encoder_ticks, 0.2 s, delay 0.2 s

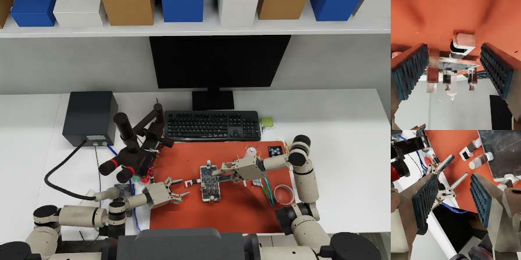R joints 139 -92 73 88 -121 103 70, 333 -134 159, 4 75 -66, -39 -60 -70, 32. L joints 44 78 3 -106 -10 48 134, 327 6 34, 36 -71 -60, 89 45 0, 51. Camera 7 -23 1190, 45 -2 -89, -3 -100 1
3632,997,2878,3046,675,3217,2849,32,2545,2938,2086,839,1931,2596,3570,51

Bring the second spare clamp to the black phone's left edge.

3572,1014,2911,3026,715,3156,2652,32,2545,2938,2087,839,1932,2596,3571,52
